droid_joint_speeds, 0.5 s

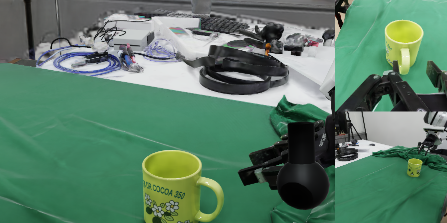R joints -32 49 -20 -93 46 81 18, 431 -251 117, 0 88 -48, 100 1 2, 46. Camera -152 -398 459, 83 39 -40, 42 -91 0

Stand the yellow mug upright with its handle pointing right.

[-0.01, -0.03, 0.01, 0.02, -0.02, -0.03, 0.02, 0.48]
